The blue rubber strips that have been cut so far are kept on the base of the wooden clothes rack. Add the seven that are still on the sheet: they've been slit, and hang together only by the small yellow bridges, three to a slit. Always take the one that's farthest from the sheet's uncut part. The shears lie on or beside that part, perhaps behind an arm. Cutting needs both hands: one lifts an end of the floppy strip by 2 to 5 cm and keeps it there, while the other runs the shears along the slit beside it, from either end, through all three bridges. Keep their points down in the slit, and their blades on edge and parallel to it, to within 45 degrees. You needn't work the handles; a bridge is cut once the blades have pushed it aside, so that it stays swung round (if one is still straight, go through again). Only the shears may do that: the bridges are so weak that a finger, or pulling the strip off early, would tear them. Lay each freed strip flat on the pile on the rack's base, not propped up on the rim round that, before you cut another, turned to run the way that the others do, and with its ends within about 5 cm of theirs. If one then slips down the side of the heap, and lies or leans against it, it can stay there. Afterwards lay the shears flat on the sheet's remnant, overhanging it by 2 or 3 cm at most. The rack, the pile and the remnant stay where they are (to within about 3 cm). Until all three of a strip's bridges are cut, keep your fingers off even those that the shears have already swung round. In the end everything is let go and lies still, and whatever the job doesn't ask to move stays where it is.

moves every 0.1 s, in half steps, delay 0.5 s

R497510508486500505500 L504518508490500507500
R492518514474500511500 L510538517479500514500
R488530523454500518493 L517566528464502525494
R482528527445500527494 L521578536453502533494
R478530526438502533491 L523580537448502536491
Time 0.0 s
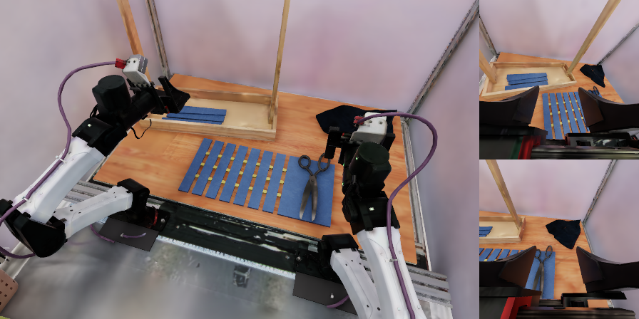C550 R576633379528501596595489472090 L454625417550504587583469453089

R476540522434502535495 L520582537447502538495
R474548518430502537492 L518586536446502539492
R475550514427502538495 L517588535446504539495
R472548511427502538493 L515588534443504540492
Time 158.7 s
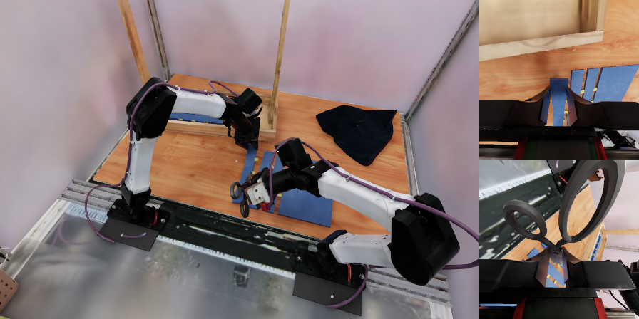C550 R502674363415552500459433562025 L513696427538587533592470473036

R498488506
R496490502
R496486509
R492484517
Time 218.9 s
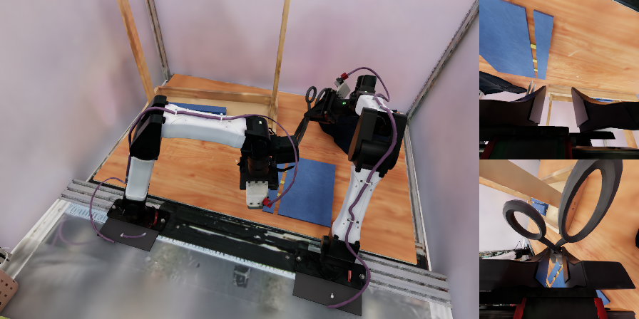C550 R561669442429542557561576521025 L517678380507598520400505508058

R502516507 L513528482494504501500
R502512507 L502510484494504501500
R502510507 L498502486494504501500
R502510507 L495502486495502504500
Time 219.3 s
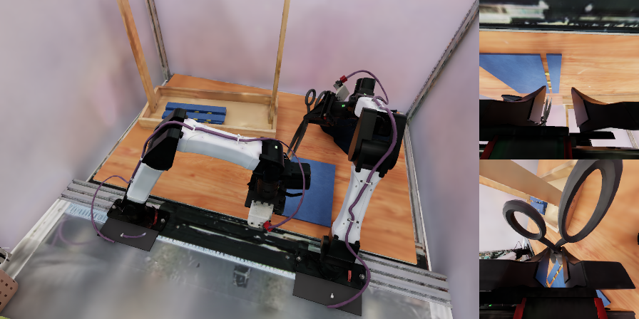C550 R561671441429542556561577520025 L523689369502599516403498525058

R501510506 L492504487495502504500
R502510504 L491502488495502504500
R500506503 L493502490
L493502492
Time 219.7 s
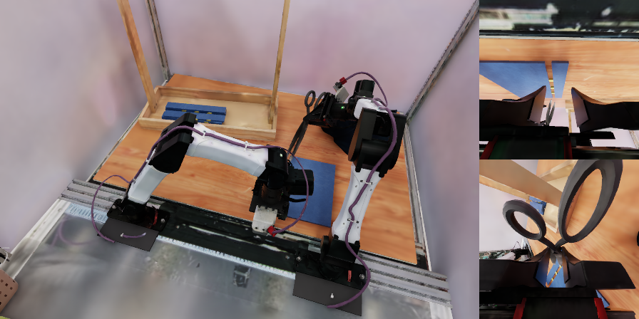C550 R561673441429542557561576521025 L526693369503599516403498526058

L495500496
L496500499
L496500502
L496500502
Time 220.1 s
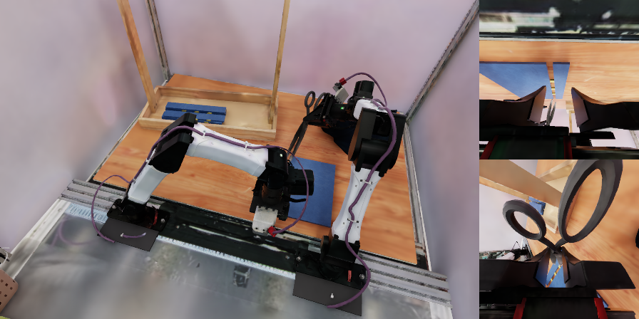C550 R561674442429542557561576521025 L526694368503599514404499526058

L496500502
L496500502
hold
hold
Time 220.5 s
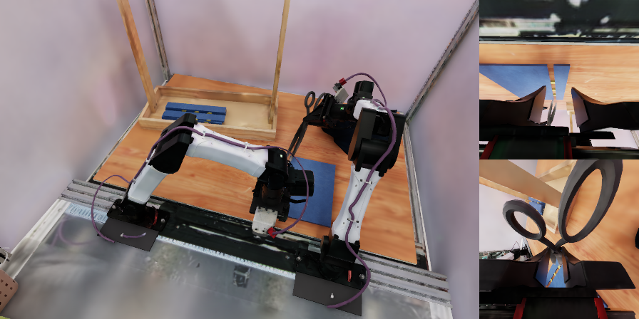C550 R561674442429542557561576521025 L526694367503599513404499527058

hold
R498500513500502500490 L496514499502500501495
R497500528 L493528500502500501495
R498500526 L494526498
R502502527 L500528497501500498493
R500494523 L508524496502500494493
R500488523 L506528495502500494495
R500484523506502499490 L505524496
R500482523507502498490 L510514497
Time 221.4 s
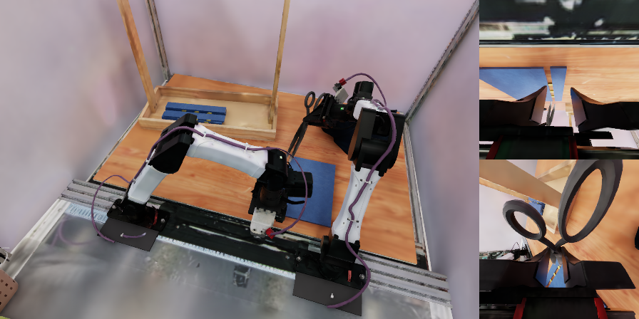C550 R561675443429542557561576521025 L523696367500599513404496527054

R499482522 L513506500499498494500
R500480520 L510504500
R500480520 L507504500
R498482519 L509510502
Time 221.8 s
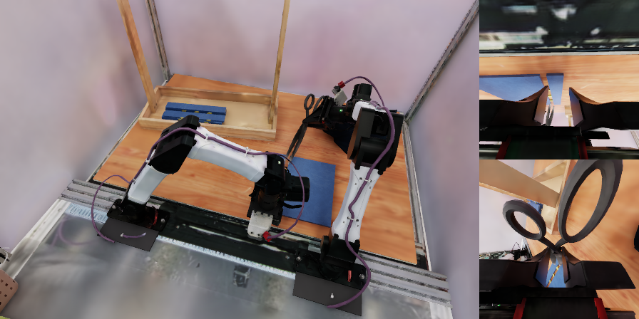C550 R561678443429542556561577519025 L522700366499599513404495528048

R498482516 L509516502
R497490510 L507518500
R496496505 L502522501
R500502503 L497528500
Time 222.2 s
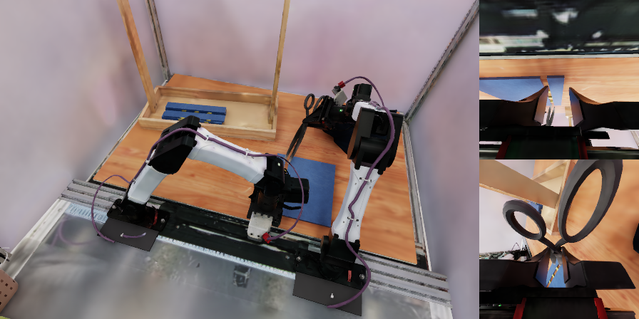C550 R562678444429542557561577519025 L522700366500599513404496528048

R502502501 L496526502
R504502501 L496522502
R504502501 L499516502
L499512502
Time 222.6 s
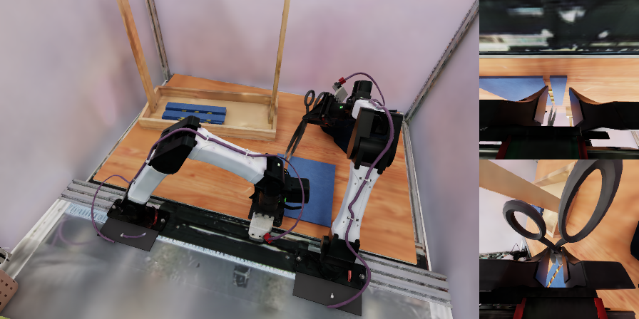C550 R561675446429541558561576521025 L524701366502599513404498528048

L499512502
L498512503
L498512503
L497508500
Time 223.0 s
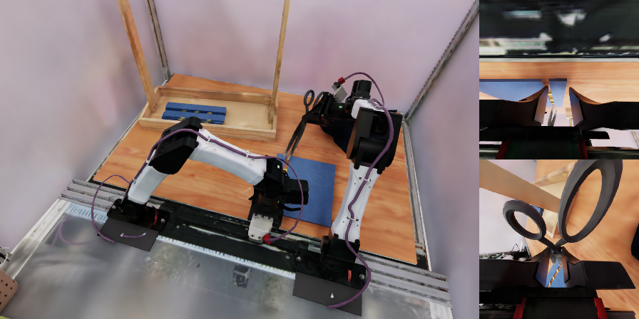C550 R561675446429541558561576521025 L524702366502599513404498528048

hold
hold
hold
hold
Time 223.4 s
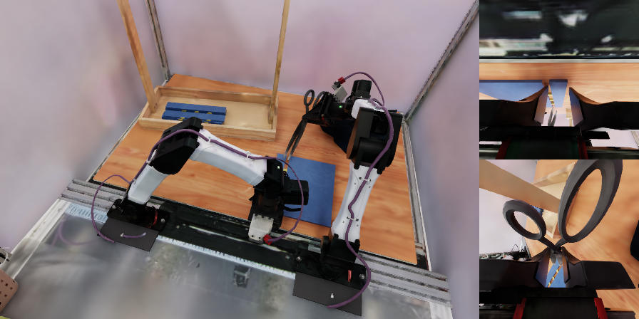C550 R561675446430541558562576521025 L524703366502599513404498528048

L500498500501500498472
L500498500501500498472
L500498500500500500480
L500496500500500500485
R494500491 L497490500491502496485
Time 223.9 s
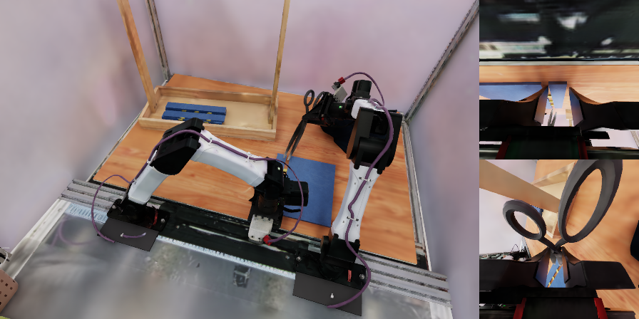C550 R561676446430541558562576521025 L523704366501599513404497528048

R488500483 L494484501484502491485
R484500475 L492474501470504483490
R481502468 L492466501461506479490
R480496470 L494466501463506483490
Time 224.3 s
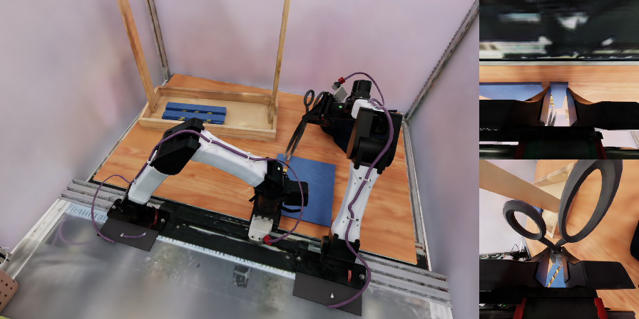C550 R561676446430541558562576521025 L523704366501599513404498528036

R484480478 L500464497464508481490
R487466488508500496490 L510462490468510479490
R488464489510498497490 L511458488468510476490
R488466489510498497490 L511458488470510477490
R488468489510498497490 L512454491470508477490
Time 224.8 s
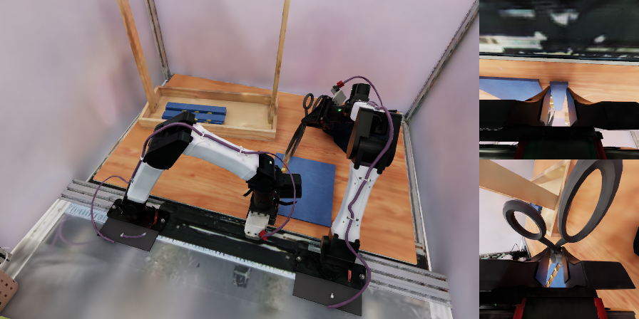C550 R561679444429542557561577518025 L521703367507600503404505527036

R487468490510498497490 L512452491471508476490
R489474494507498498490 L512454491474508478490
R493486500 L513460490482506481490
L516464489488506486490
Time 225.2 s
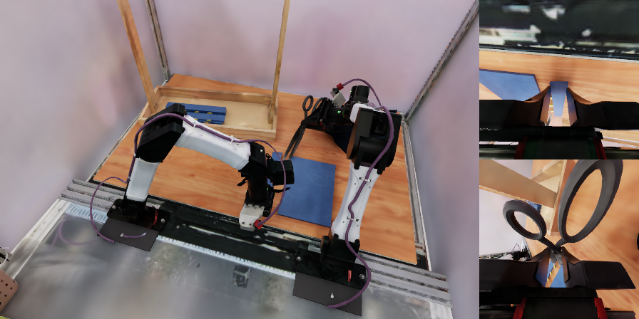C550 R560680444430543557561578517025 L519702368511599490405513527036

R503512500 L516468489492506487490
R503514500 L514468491492506487490
R503514500 L514470491494506488490
R503514500 L513472492494504488490
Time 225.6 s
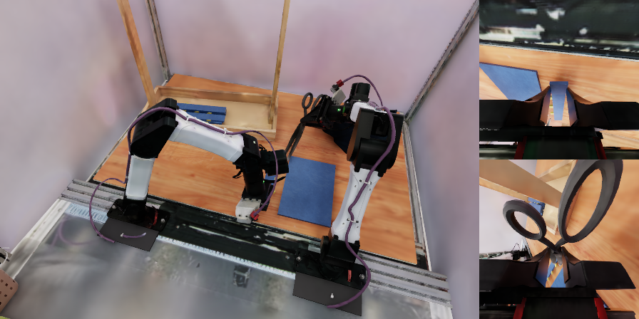C550 R559675442430541558562576521025 L519700368516596479406521526036

R503514500 L511478498497502490490
R503512500 L509486502499502494490
R503512500 L505496504
R503512500 L503500502
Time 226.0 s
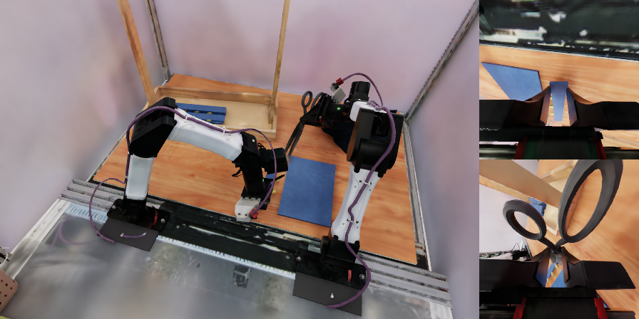C550 R558674442430541558562576522025 L519699367517596476406523526036

R503512500 L503502502
R503512500
R503512500
R503510500
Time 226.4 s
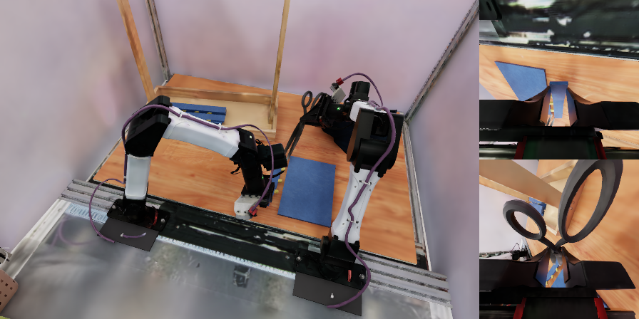C550 R558674442430541558562576522025 L520696366521594474408528527036

R503508500
hold
hold
hold
hold
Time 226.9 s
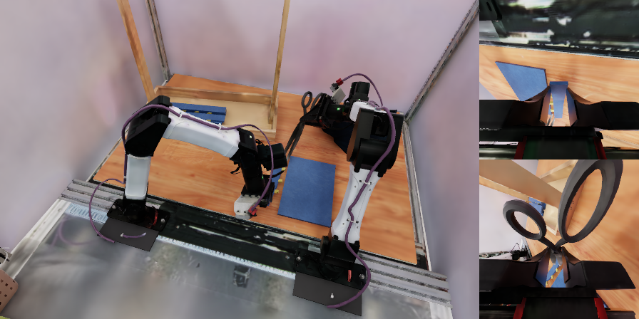C550 R558675443430541558562576521025 L520695366521594474408528527036

R496500485
R491502471
R491502471
R494486481
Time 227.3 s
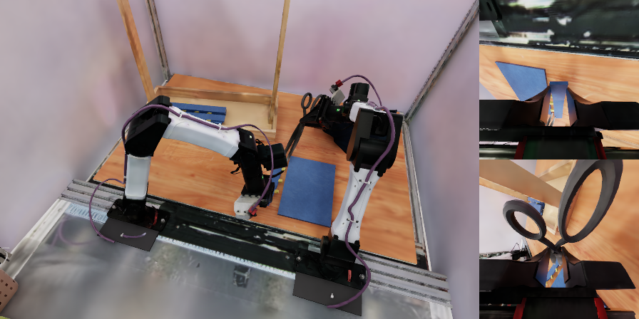C550 R558676442430542557562576520025 L520695366521594474408528527036

R500460500515498496490
R500456503516498495490
R498454496516498495490
R496454489516498495490
R497456490516498495490
R498464496512500497490 L497504500
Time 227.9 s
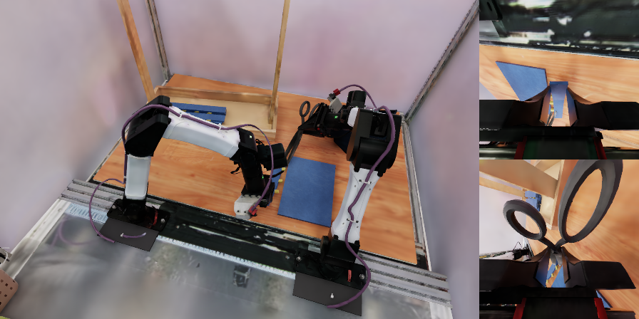C550 R557682438429544555560579514025 L520695366521594474408528527036

R499472502511500498490 L496504499
R499476502508500499490 L496504499
R495476494508500499490 L496502499
R490472490508500499490 L496502499
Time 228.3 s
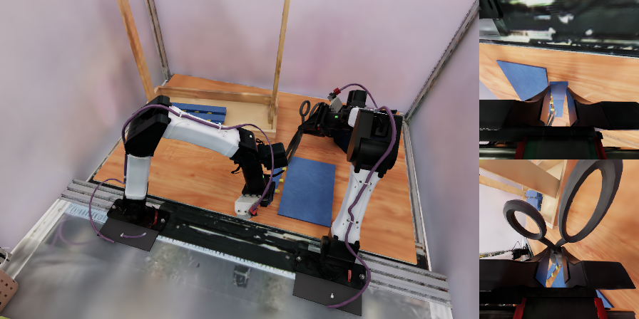C550 R557680437429544555560578516025 L521695367522594475408529527036

R492474491507500498490 L496502499
R494474498507500498490 L496502499
R494478501 L496502499
R494482501 L496502499
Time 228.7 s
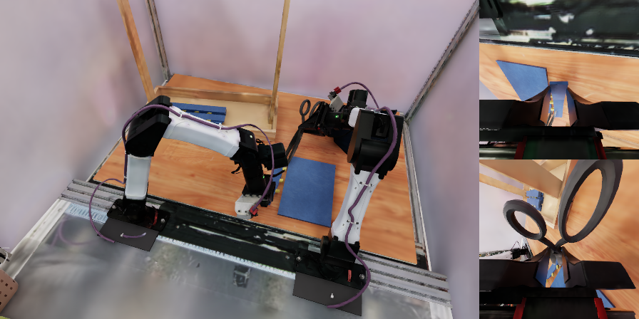C550 R557679437429543556561577518025 L521695367522594475408529527036

R491482496 L496502499
R489482492 L496502499
R485482486 L496502499
R484484485 L496502499
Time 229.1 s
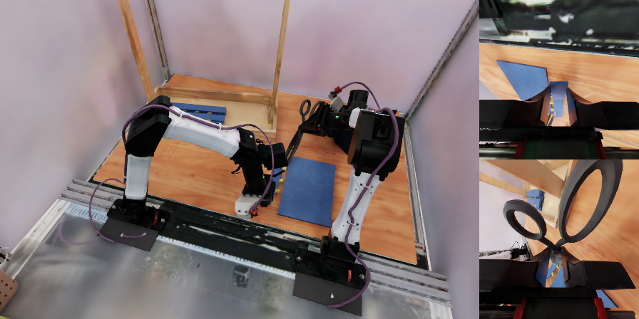C550 R557678436430543557562576519025 L521695367522594475408529527036

R480486483 L496502499
R480490483 L496502499
R481490486
R483490490
R483490492
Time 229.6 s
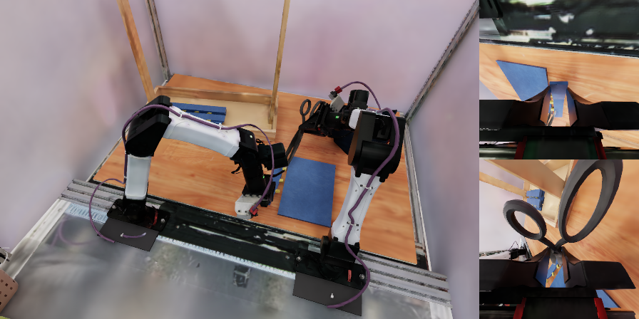C550 R557678435431543558563575520025 L521695367522594475408529527036

R485490494
R485492486
R487492480
R490494477
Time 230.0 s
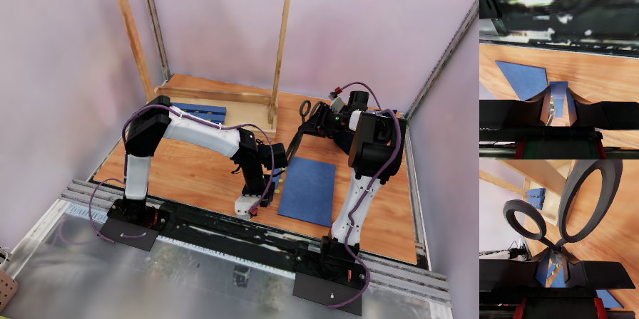C550 R556677433431543558563575520025 L520695367521594474408528527036

R492496477
R496496479
R497498478
R499498484
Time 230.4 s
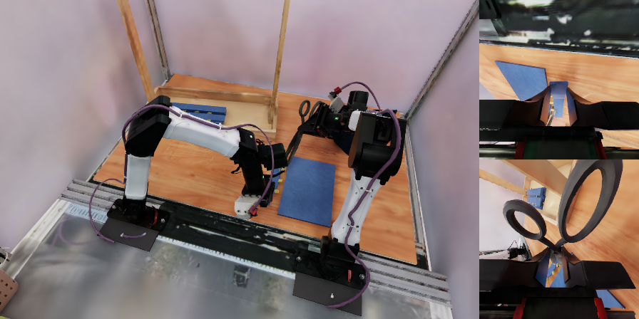C550 R555677433431543558563574521025 L520695367521594474408528527036

R500498490
R502498494
R502500497
R502500497
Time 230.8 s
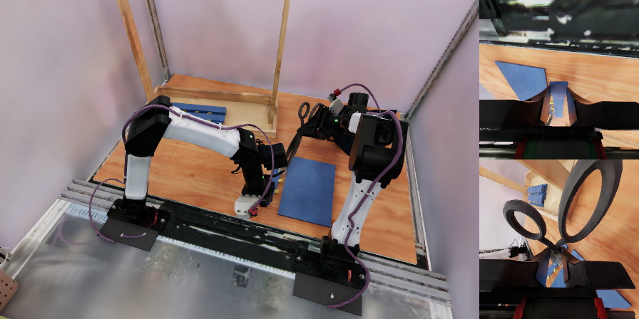C550 R554676429431543558563575520025 L520695367521594474408528527036

hold
R502498497
hold
hold
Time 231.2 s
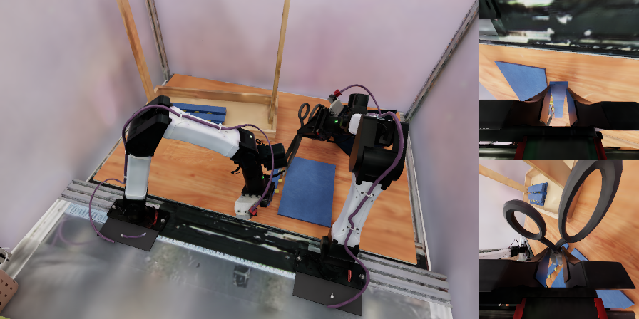C550 R554676428431543558563575520025 L520695367521594474408528527036

hold
hold
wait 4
R496502489
R490504480
